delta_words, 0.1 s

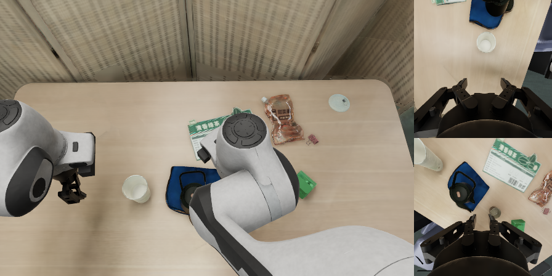R 59 731 198, 2 100 1, 77 -2 64, 32. L -325 705 207, -1 100 -1, 15 0 -99, 85. Camera 903, -1 91 41, 100 1 0

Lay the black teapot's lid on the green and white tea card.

R left 52 down 9 near 2 tipnear 1 ccw 1 tipleft 1 close 1 L left 13 up 10 near 1 cw 2 tipright 1 close 1
